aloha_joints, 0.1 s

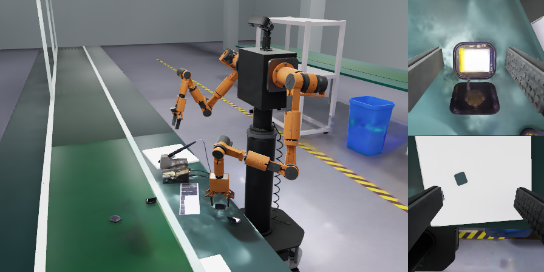R joints 122 -66 -83 -116 30 134 9, 378 -399 186, 25 2 -97, -1 -100 -2, 72. L joints -98 -75 121 -107 -38 102 78, 351 275 16, -17 -31 -94, -89 46 1, 65. Camera 938 1681 912, -32 -88 -34, -94 34 0
[-1.706, -1.307, 2.105, -1.866, -0.669, 1.781, 1.364, 0.90, 2.136, -1.158, -1.457, -2.028, 0.524, 2.337, 0.149, 1.00]

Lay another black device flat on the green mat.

[-1.726, -1.299, 2.091, -1.892, -0.694, 1.821, 1.351, 0.93, 2.131, -1.160, -1.456, -2.032, 0.525, 2.338, 0.150, 1.00]
